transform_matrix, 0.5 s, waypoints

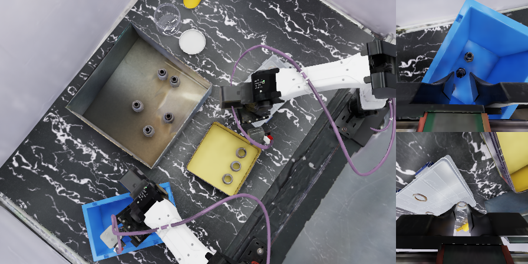R 304 -108 57, 2 -1 -100, 62 78 1, 27. L 332 376 66, 6 75 -66, 99 -14 -6, 43. Camera 274 166 1027, 8 -11 -99, -80 -59 0
right matrix: -0.782 0.623 0.018 0.304 0.623 0.782 -0.007 -0.108 -0.018 0.006 -1.000 0.057; gripper: 0.027
left matrix: 0.139 0.988 0.063 0.332 0.646 -0.138 0.750 0.376 0.750 -0.064 -0.658 0.066; gripper: 0.043

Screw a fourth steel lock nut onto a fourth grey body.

right matrix: -0.778 0.628 -0.001 0.300 0.628 0.778 -0.007 -0.109 -0.003 -0.007 -1.000 0.056; gripper: 0.000
left matrix: 0.171 0.984 0.045 0.329 0.644 -0.147 0.751 0.376 0.746 -0.099 -0.659 0.047
